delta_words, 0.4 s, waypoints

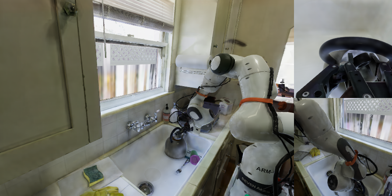R 270 605 1046, -52 71 47, 66 -1 75, 32. Camera 626, 1 29 96, 100 -3 0

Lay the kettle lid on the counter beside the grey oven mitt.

R right 42 up 34 near 62 tipnear 1 ccw 3 tipleft 1 close 32
